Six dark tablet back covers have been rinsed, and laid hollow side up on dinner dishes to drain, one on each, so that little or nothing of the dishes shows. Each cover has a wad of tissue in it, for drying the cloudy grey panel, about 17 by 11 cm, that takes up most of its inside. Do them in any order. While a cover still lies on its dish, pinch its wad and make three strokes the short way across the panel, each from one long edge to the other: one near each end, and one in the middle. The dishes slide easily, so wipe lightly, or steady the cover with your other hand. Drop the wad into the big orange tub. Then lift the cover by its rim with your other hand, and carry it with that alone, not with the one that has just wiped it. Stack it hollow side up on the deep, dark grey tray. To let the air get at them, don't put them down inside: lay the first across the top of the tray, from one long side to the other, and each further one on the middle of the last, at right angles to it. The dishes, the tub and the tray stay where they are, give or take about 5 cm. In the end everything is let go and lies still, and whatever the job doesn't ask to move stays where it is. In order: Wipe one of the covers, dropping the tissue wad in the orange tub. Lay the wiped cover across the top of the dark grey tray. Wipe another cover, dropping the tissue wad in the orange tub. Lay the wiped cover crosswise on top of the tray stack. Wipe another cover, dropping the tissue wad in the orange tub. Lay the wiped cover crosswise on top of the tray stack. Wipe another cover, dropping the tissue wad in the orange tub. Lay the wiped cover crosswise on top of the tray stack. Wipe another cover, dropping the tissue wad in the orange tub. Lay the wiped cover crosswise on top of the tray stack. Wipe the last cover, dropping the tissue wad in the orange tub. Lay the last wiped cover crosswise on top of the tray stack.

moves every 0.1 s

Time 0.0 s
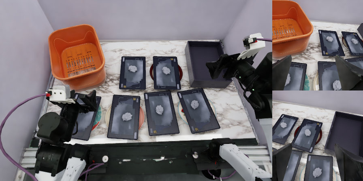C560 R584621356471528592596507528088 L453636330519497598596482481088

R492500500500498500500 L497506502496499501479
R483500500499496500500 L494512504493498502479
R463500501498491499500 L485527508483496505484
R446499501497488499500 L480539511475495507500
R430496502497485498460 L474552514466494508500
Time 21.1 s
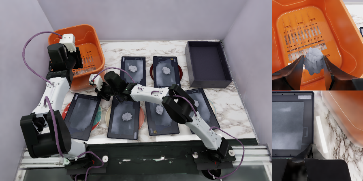C560 R448701360416552513518505598002 L430660392506538593600497495050

L486487513505483501528
L483488506505487501500
L487490502504492501500
L491492502503495501500
L493493502503496501500
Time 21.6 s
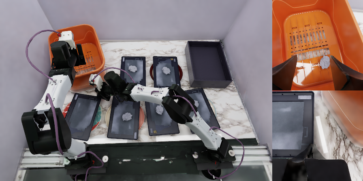C560 R448701360416552513518505598002 L427658394496536593600497506065

L493493502503497501500
L495493502503497501500
L496494501
L498496501
L499497500
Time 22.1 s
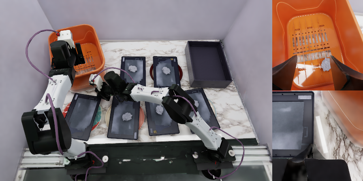C560 R448701360416552513518505598002 L426657394493534594600498509065

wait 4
R500495500
R500489500
R500475500
R500462500
R500448500
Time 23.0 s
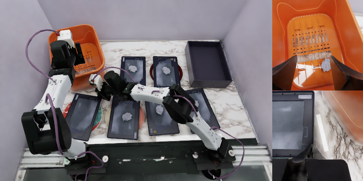C560 R449700359418555513519506598002 L426657395492533594600498509065

R498435502
R510427504502500504498
R521419506504500507498
R545413509505500510498
R563411515507500513498
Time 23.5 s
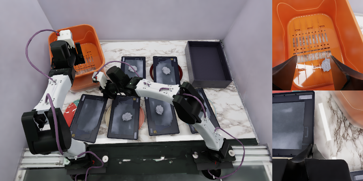C560 R462693356425565510522510597003 L426657395492533594600498509065

R579409521508504515498
R584408525510507516498
R585409525511512517498
R584412524512516516497
R585418524512519515497
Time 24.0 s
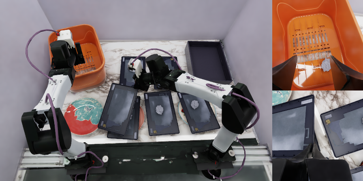C560 R504675362427564525539508592004 L426657395492533594600498509065

R587425526511522513497
R590436530510525511497
R593451530508526508500
R596474529504526504500
R597488529502526503500
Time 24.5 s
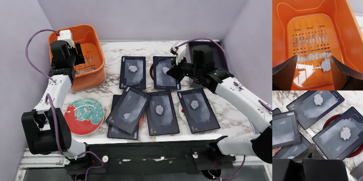C560 R541657370435555553565505576000 L426657395492533594600498509065

R596492530502526502500
R595490531504525502500
R594486533506523502500
R594484536507522501500
R594484539508522500500
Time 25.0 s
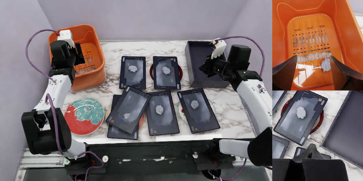C560 R588660378464558573592508539000 L426657395492533594600498509065

R594484543508521499500
R594480550509521498500
R597473554511522497500
R591469555512520495500
R586469554513520494500
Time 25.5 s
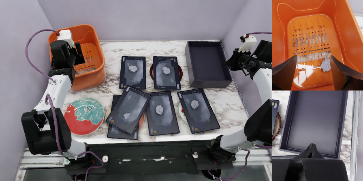C560 R624663389487561578599510509000 L426656395492533594600498509065

R569470546512516494500
R555471539512513494500
R536470529512509494500
R523470524512506494500
R516470521511504495500
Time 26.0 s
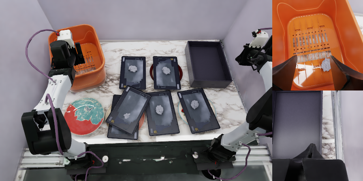C560 R637663395497561579600509497000 L426656394492533594600498509065

R514470520511503495500
R514470520511502495500
R513473519511502495500
R512476517510502495500
R509483512508502496500
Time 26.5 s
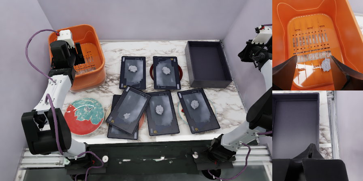C560 R639657398500556583600506496000 L426656394492533594600498509065

R507489508505501498500
R504494504503501499500
R502498502
hold
R498502499
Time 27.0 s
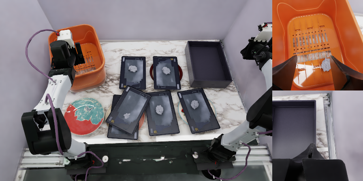C560 R641655400502552585600504495000 L426656394492533594600498509065

R498502499
R498502499
R498502499
R498502499
R498502499
R498502499
R499502499
R491502494498498500520
R483503489498496500520
R462503477496492500518
R442503465494488500500
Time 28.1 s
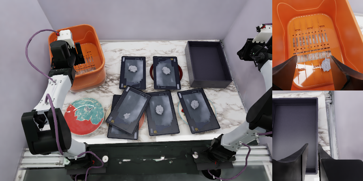C560 R637657398500554584600505497020 L426656394492533594600498509065

R419499452493483499500
R410495446493480498500
R406499441491479497500
R407506439489479497500
R409513437487480496500
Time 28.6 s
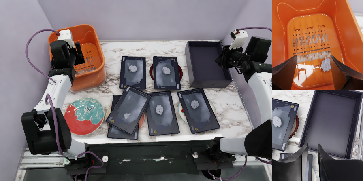C560 R600651382479558579597504523020 L426656394492533594600498509065

R412517436486481495500
R414517436486482495500
R416516436486484494500
R419517437486486494500
R421517438486487493500
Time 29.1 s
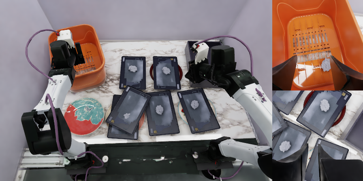C560 R560653360459568561585504553020 L426656394492533594600498509065

R424513441488488492500
R424507446490489492500
R422512450492489492500
R421520451493489492500
R422535450494489491500
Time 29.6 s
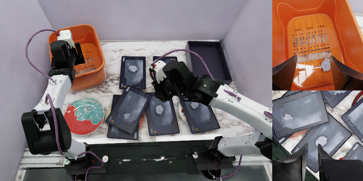C560 R523659338452578540569505573020 L426656394492533594600498509065

R420542451495488492500
R419547453496488493500
R415545457497487496500
R420539463499489498500
R426533467500489499500
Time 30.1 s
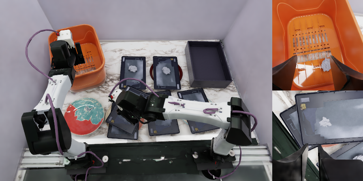C560 R491680319457587524552503585020 L426656394492533594600498509065

R448519477500493501500
R465509486501496502500
R483500495
R491495500
R494495500
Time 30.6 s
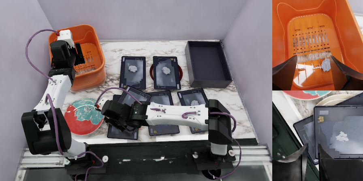C560 R481685315455587521548503588020 L426656394492533594600498509065

R496497500
R496497499
R496497500
R497497499
R498499499
hold
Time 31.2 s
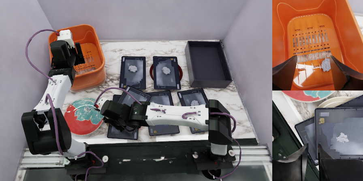C560 R480684314454586522548503588020 L426656394492533594600498509065

hold
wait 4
R500504500
R500508500
R500518500
R502529500
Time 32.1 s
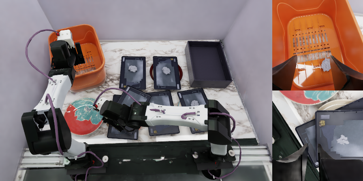C560 R478685315452585522548504588020 L426656394492533594600498509065

R505539499
R508546498499500497500
R507542499499500497500
R505536499
R503525500
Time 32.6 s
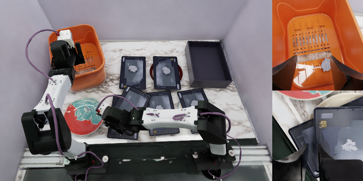C560 R479697314454586522548503588020 L426656394492533594600498509065

R504519500
R505515499
R507514499
R509514499
R510514498499500497500
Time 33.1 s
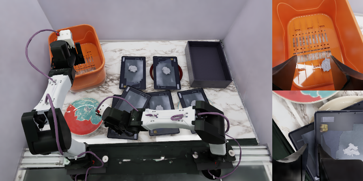C560 R477699315452585523548504588020 L426656394492533594600498509065

R510513498499500496500
R511513498499500496500
R511513499499500496500
R510511499499500497500
R506507499
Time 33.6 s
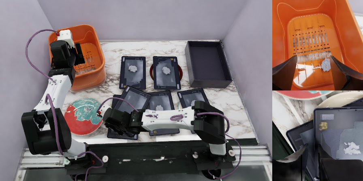C560 R478701314453585522548503588020 L426656394492533594600498509065

R506505499
R505504499
R505503499
R505503499
R505503499
R505503499
R505502499
R505502499
R504502499
R504502499
R504502499
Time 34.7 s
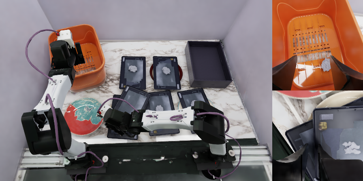C560 R479701314453585522548504588020 L426656394492533594600498509065

R504501499
R503501499
R502501499
hold
R501500499500500499480
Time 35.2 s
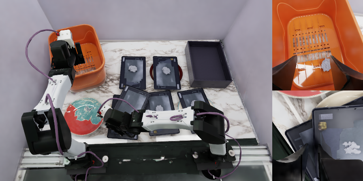C560 R479702314454586523548503587016 L426656394492533594600498509065

R501500500500500499480
R500499499500500500488
R498498500
R498498500
R498498500
R498494500
R498491500
R498482500
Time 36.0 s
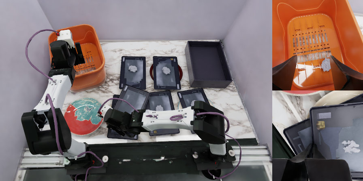C560 R480702314455586522548503588003 L426656394492533594600498509065

R498472500
R498460501
R496449502
R495441502501500504498
R491434503502500506498
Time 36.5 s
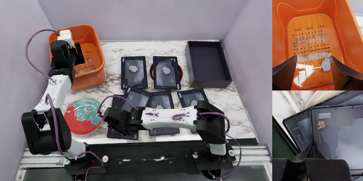C560 R484698313464591519548501588003 L426656394492533594600498509065

R485431505503501510498
R482432506504501512498
R482442506504501513498
R482450506504501513498
R480454506504500514498
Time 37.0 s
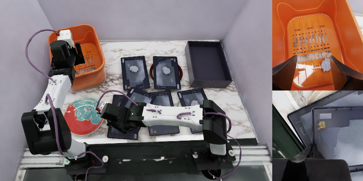C560 R485691313466592518548500588003 L426656394492533594600498509065

R479456507504501515498
R478456507505500515498
R477456507505500515498
R477456507505500516498
R478459507504501515498
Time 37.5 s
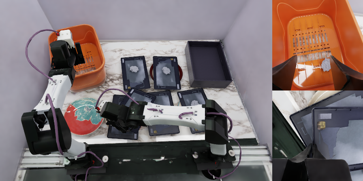C560 R484686313463591519548501588003 L426656394492533594600498509065

R482468506504501513498
R485481505503500509497
R489495504503500505497
R493504503
R496506503
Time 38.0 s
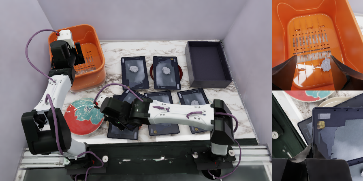C560 R480678314454586521548504587003 L426656394492533594600498509065

R497506502
R499507501
R499507501
R500507500
R500507500
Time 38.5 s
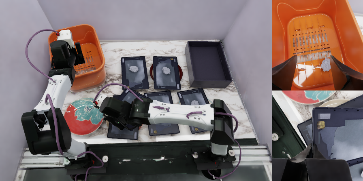C560 R480678315453586522549504587003 L426656394492533594600498509065

R501508499
R501508499
R501507499
R501506499
R502505499
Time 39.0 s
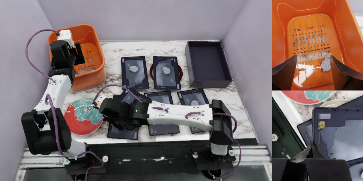C560 R479679314454586523549503587003 L426656394492533594600498509065

R502504500
R502503500
R502503500
R503503500
R502503499
R502502499
R502502498
R502502499
R502502498
R502502498
R502502498
R501505497500500498497
R501508496502500497497
R499516494505501496497
R498522492509501495497
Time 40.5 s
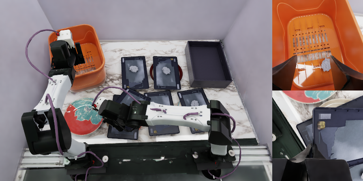C560 R479681314456586524548500588003 L426656394492533594600498509065

R497529491512501494497
R496532492513501494497
R496532494511502496497
R495530496510502498497
R496526498507502500498
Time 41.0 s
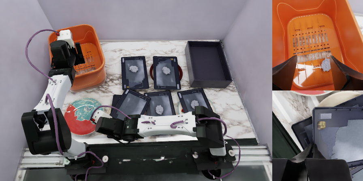C560 R479695310463587534546485588003 L426656394492533594600498509065

R496523500505502501498
R496516501503502502498
R495511502502502503498
R496506502502502502514
R497506501502502501508
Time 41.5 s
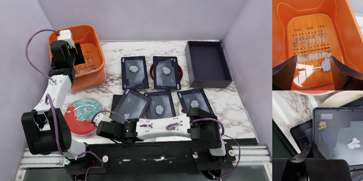C560 R478700310461585536546484587008 L426656394492533594600498509065

R499505501501502500507
R502505500
R503504500
R503504500
R503504500
R503504500
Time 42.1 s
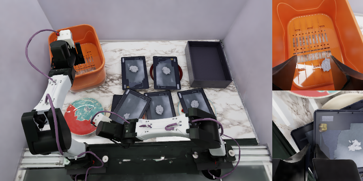C560 R477701310461585536546484587011 L426656394492533594600498509065

R503504500
R503504500
R503505500
R503505500
R502505500
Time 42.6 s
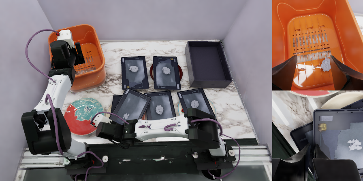C560 R477701310462585537547483587011 L426656394492533594600498509065

R503505500
R503505500
R503504500
R503504500
R503504500
R503503500
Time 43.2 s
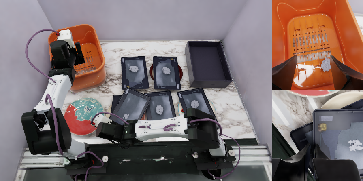C560 R477702310462585537547483586011 L426656394492533594600498509065

R503502500
R503502500
R503502500
R502501500
R502501500
R502501500
R502501500
R502501500
R502501500
R502501500
R502501500
R502502500
R502503500
R502504500
R502505500
R502505500
R502505500
R502505500
R502505500
R502504500500500499489
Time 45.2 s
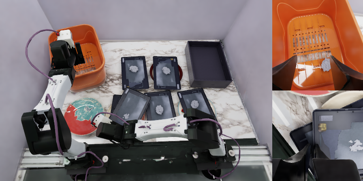C560 R477702310462584538548483586008 L426656394492533594600498509065

R502504500500500499489
R501505498499499500495
R501505498
R501505498
R501505498
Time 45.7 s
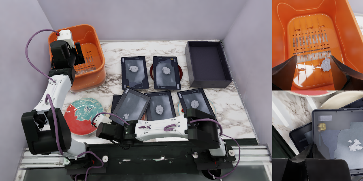C560 R477702310462584538548483586003 L426656394492533594600498509065

R501501497
R501497497
R501487498
R501477498
R501467498
R500457498
R498455499
R495452501501500504498
R491454503502500506498
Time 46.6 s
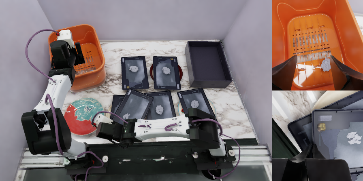C560 R481701309469588535546482587003 L426656394492533594600498509065

R487455504503500508498
R485456505503500510498
R483457505503500511498
R482457505503500511498
R482457505503500512498
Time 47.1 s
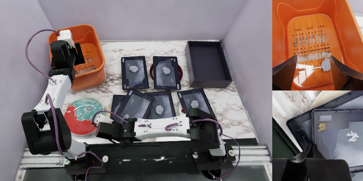C560 R482700309471589535545481587003 L426656394492533594600498509065

R482459505503500512498
R484464505503500511498
R486471504503500509497
R490483504502500506497
R495495503502500502497
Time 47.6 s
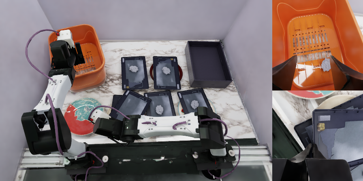C560 R478689309462586536547485587004 L426656394492533594600498509065

R499503502
R499504502
R499505502
R499504502
R499505502
